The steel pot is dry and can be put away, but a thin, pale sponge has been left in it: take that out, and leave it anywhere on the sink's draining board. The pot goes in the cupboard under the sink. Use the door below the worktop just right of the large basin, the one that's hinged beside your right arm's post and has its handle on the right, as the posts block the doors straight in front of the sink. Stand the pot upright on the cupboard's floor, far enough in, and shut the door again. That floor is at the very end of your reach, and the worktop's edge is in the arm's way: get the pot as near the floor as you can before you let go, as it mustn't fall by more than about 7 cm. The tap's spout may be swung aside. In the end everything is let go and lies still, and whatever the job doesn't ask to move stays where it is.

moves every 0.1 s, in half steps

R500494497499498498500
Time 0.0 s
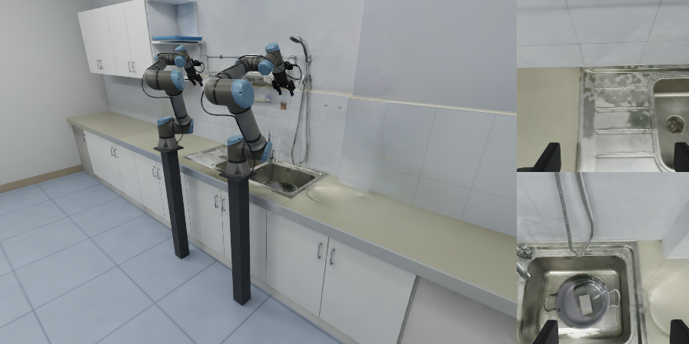C523 R541569700534586537574499433087 L376571846532588536575500433087

R504480492496496495500
R507454482492490489500
R510426470489484481500
R511404457484478475500
R515384442479476471500
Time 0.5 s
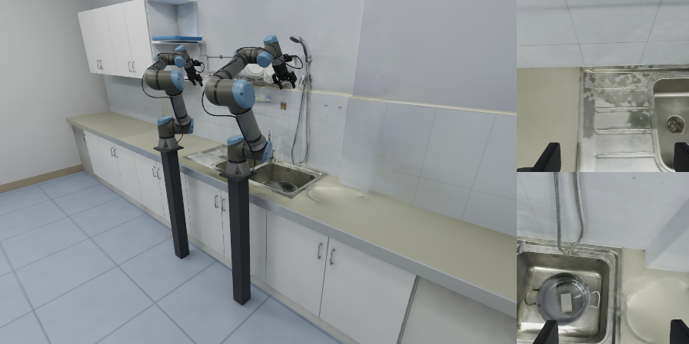C523 R543555694541585534580484442087 L376571846532588536575500433087

R514368428474472467500
R512354409471468464500
R511346390466464460500
R508336370462464458500
R508336352458464456500
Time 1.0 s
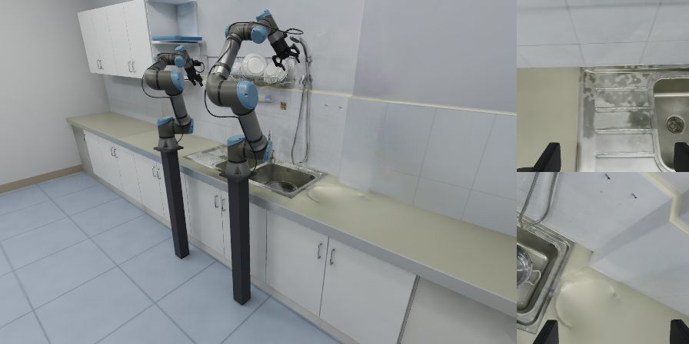C523 R546522670558578525581449472087 L376571846532588536575500433087

R507338334455464456500
R507346316451464457500
R503354302449464458500
R504370293448466459500
R505384288446468460500
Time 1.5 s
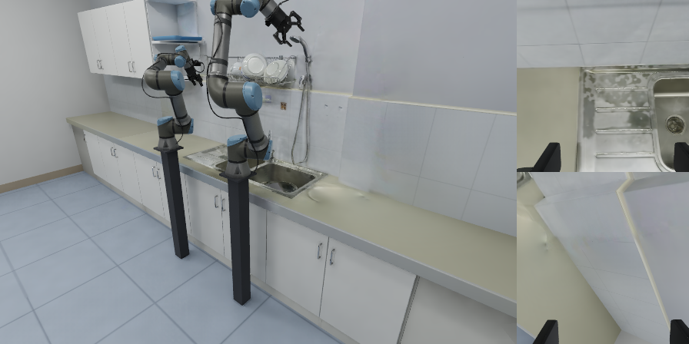C523 R547489628575564516561423519087 L376571846532588536575500433087

R507400286444470461500
R507418286444474461500
R510436294447478465500
R511452303448482466500
R513464319451484471500
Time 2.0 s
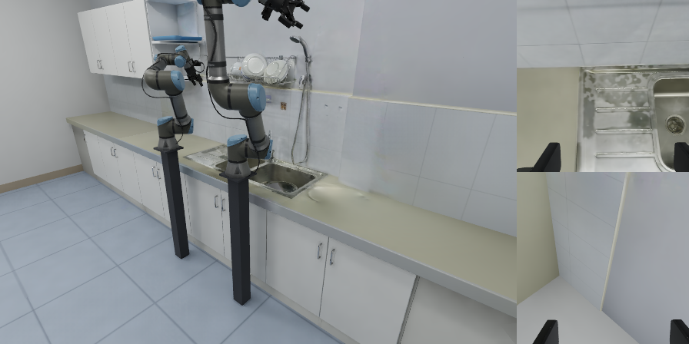C523 R549473581589545508532427560087 L376571846532588536575500433087

R514478341454486474500
R515488358461488477500
R514496383464492482500
R510500406471494484500
R508502430480496490500
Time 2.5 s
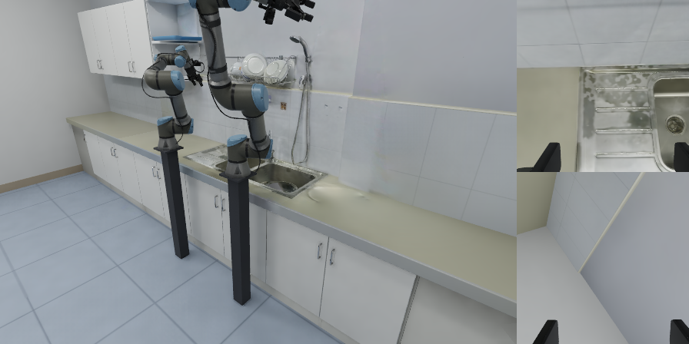C523 R551471553594533503517444581087 L376571846532588536575500433087

R506500461487496492500
R503502480
R502500496
hold
hold
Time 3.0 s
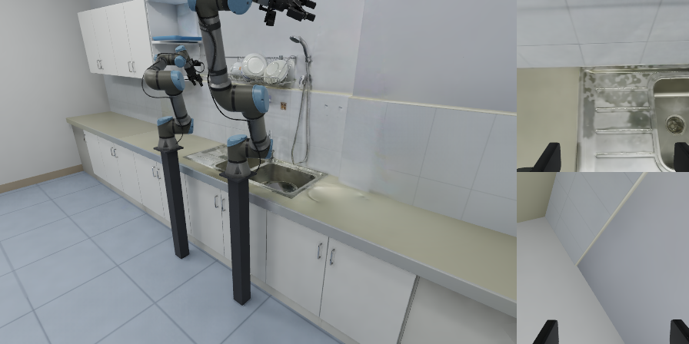C523 R552471549595531503514446583087 L376571846532588536575500433087

hold
hold
R504498495504500499500
R511494475516494495500
R526490444533488491500
R546494407549480486500
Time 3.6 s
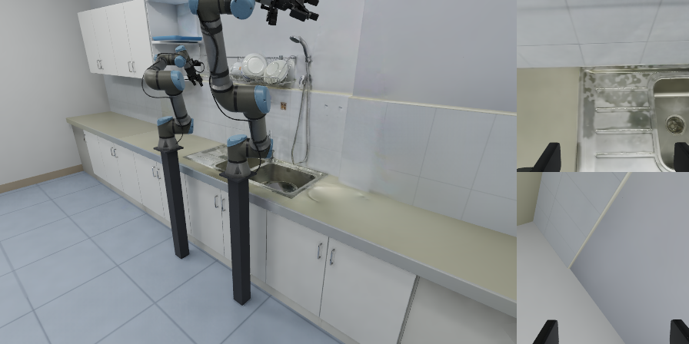C523 R555470543596526511508436576087 L376571846532588536575500433087

R567508369564478483500
R592532341574476483500
R620572312585476484500
R649624301592478490500
R678678310595480497500
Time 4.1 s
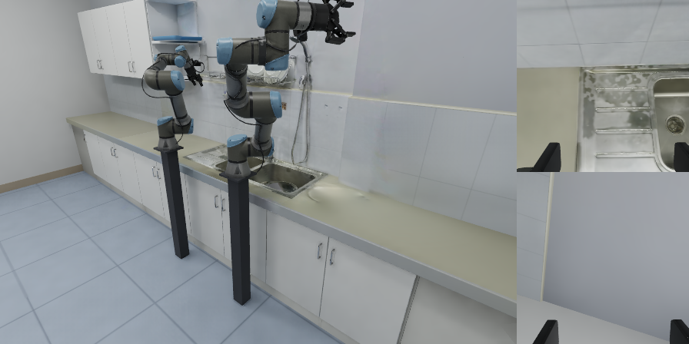C523 R580484505593499537490403523087 L376571846532588536575500433087

R621632384560488501500
R631662404558488505500
R648704421562488509500
R633684434554490510500
R624690466549492513500
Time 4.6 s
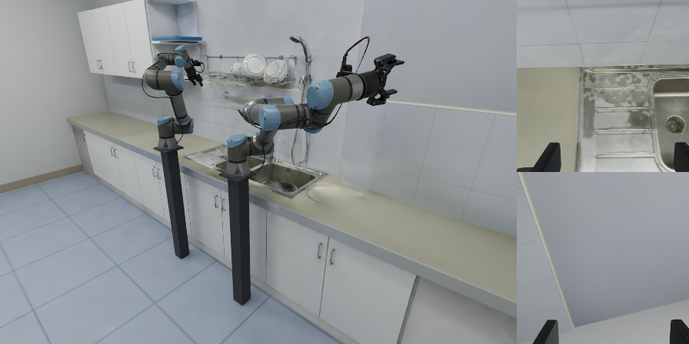C523 R610523485590485541495403476087 L376571846532588536575500433087

R619704487549492516500
R608680495542492514500
R584656510532492514500
R566632516527494513500
R567634520528494511500
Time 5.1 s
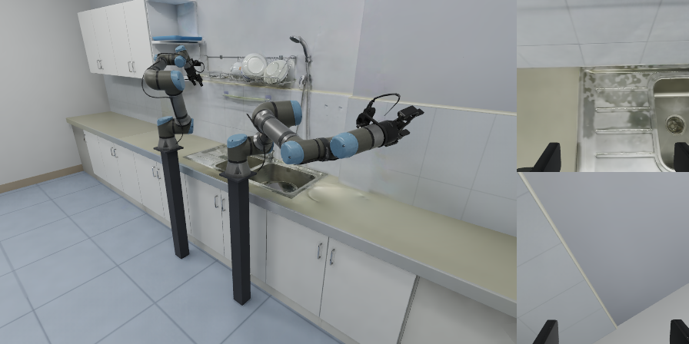C523 R632560486589483542507414449087 L376571846532588536575500433087

R530562510514498505500
R507518502
hold
hold
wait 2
R502518496500500503500
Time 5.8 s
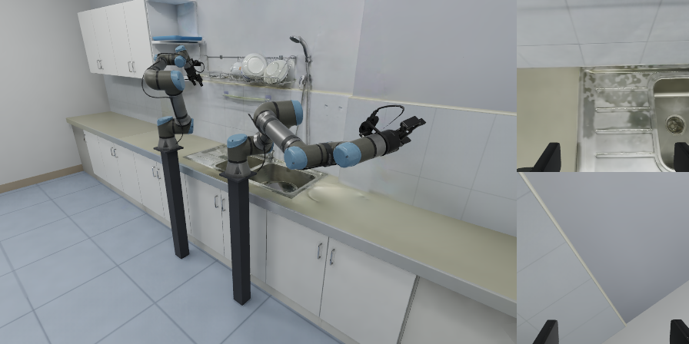C523 R634566487589483541509416446087 L376571846532588536575500433087

R508566491502502509500
R514640485505506521500
R517720485509508533500
R514786495510508545500
R507704500508504531500
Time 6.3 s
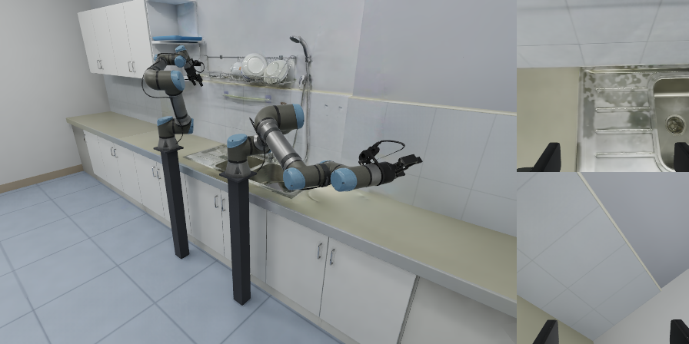C523 R637605485593500537523422442087 L376571846532588536575500433087

R495734516509504536500
R478784538510502545500
R478754538510502540500
R463764562509498543500
R437794593511496549500
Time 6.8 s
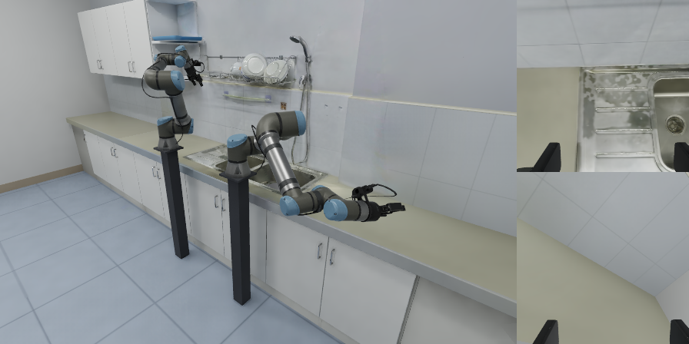C523 R632659494589525537544437436087 L376571846532588536575500433087

R444762586510496545500
R425748607510492545500
R400756638511488549500
R408728628512488543500
R398698635511488542500
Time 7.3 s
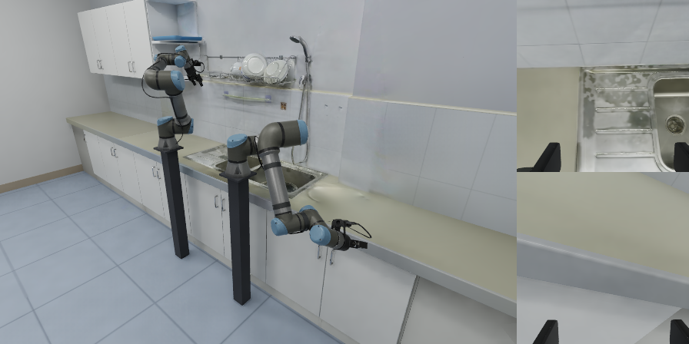C523 R613715520572552546567463436087 L376571846532588536575500433087

R382690654512484541500
R394666640510486537500
R397634633511484532500
R394616633511484532500
R364632667513480538500
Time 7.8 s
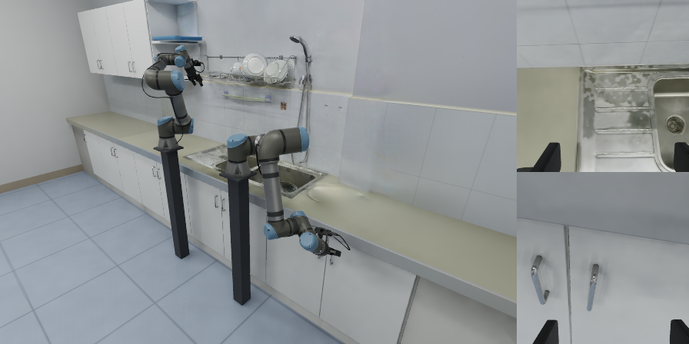C523 R588749552549565559582490443087 L376571846532588536575500433087

R395590627509482528500
R433552581506488518500
R470524537503494508500
R491508512
hold
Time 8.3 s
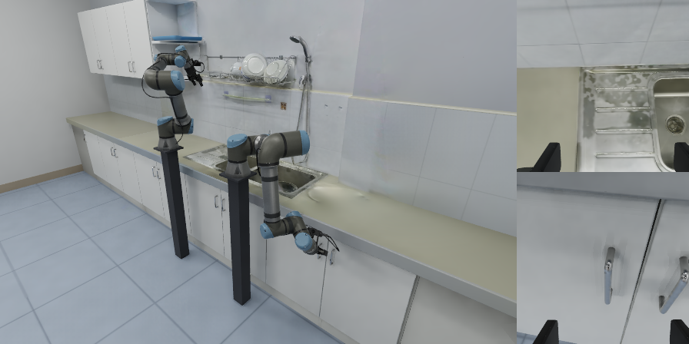C523 R576758566538567564586500449087 L376571846532588536575500433087

hold
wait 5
R506508508500500500460
R509516516500500500460
R513522521500500500460
R513522521500500500474
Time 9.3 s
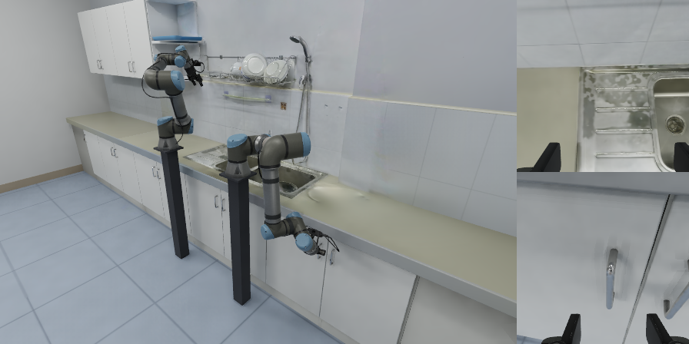C523 R577761568538567564586500449055 L376571846532588536575500433087

R513522521500500500489
R513524521
R513522521
R513522518
R513520518500500500481
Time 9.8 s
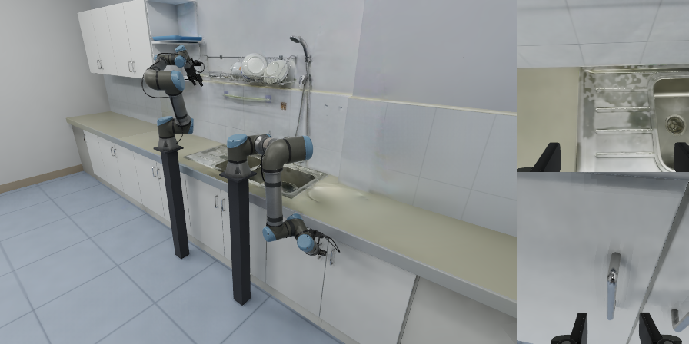C523 R580766573538567564586500449045 L376571846532588536575500433087

R511518515500500500481
R509516516500500500481
R507514512
R508514511
R507512510
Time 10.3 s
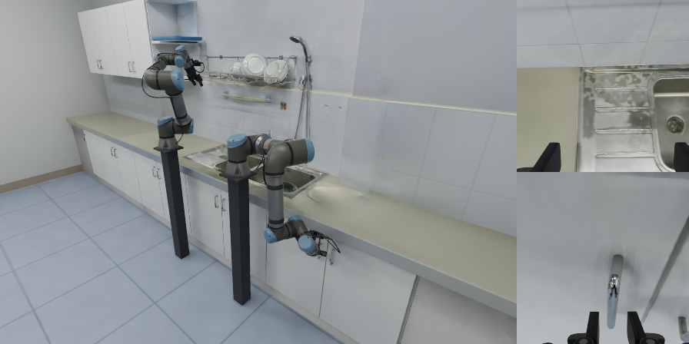C523 R582770576538567564586500449025 L376571846532588536575500433087

R507510510
R506510508
R506508508
R505508506
R505506506
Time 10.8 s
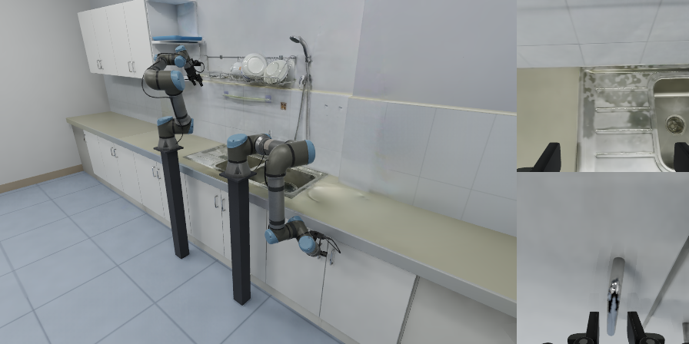C523 R583772578538567564586500449025 L376571846532588536575500433087

R505506506
R504506505
R504506505
R502506503
R504504502
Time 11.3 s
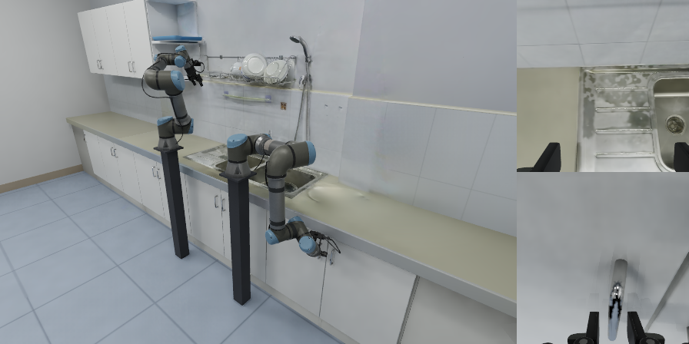C523 R584773580538567564586500449025 L376571846532588536575500433087

R502504503
R502502503
R502504503
R502504503
R504504505
